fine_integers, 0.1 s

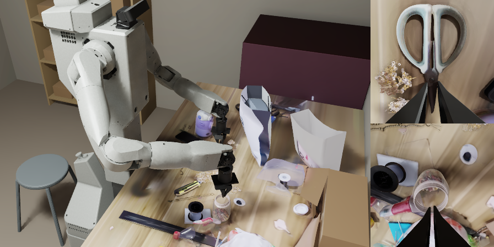R 628 -251 144, 1 -1 -100, 87 50 0, 5. L 479 248 17, 3 -17 -99, -99 -14 -1, 17. Camera 884 -1454 1347, -28 78 -56, 94 34 0
62811,-25077,14424,15747,27099,-34,475,47901,24834,1740,22915,-19826,2065,1673

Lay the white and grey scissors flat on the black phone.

62812,-25071,14423,15724,27101,-17,436,47768,24783,2289,22929,-19833,2069,878
